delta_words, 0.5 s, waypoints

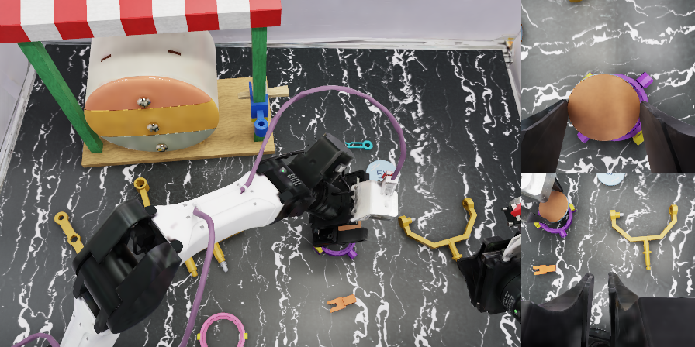R 293 619 174, -16 57 81, 98 1 18, 16. L 157 793 293, 71 71 -4, -11 5 -99, 67. Camera 853, 0 90 44, 100 0 0

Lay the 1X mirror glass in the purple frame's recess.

R right 0 close 1 L left 6 down 16 near 5 tipnear 3 cw 1 tipleft 2 close 41
